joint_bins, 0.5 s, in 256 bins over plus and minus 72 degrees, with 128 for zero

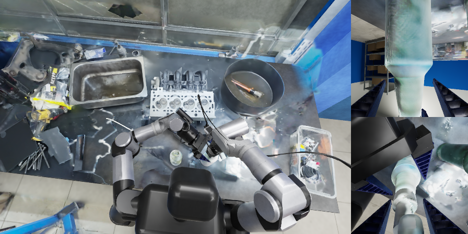R joints 0 -169 -25 -113 16 -66 85, 278 -163 255, 0 0 -100, 57 -82 0, 55. L joints -77 35 -54 -86 126 64 -27, 280 -157 195, -41 -76 -50, 88 -47 0, 83. Camera 62 36 1165, 39 3 -92, 10 -99 1

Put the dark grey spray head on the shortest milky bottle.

127 129 128 129 128 126 128 144 127 129 128 128 129 129 128 254
